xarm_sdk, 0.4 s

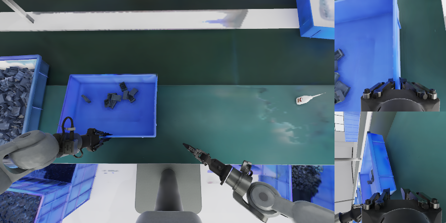R 274 -72 110, 52 75 -40, -23 -33 -91, 28. L 316 276 73, 18 -34 -92, -98 -1 -19, 11. Camera 290 3 710, 22 1 -97, 0 -100 -1
right.set_servo_cartesian([274.3, -71.8, 110.4, -113.9, 0.2, -35.0])
right.set_gripper_position(262)
left.set_servo_cartesian([316.2, 276.1, 73.3, -168.1, -19.3, -93.6])
left.set_gripper_position(106)

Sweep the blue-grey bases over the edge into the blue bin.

right.set_servo_cartesian([274.1, -71.7, 110.3, -113.8, 0.1, -35.1])
right.set_gripper_position(250)
left.set_servo_cartesian([409.1, 251.3, 75.4, -167.1, -19.1, -92.9])
left.set_gripper_position(0)
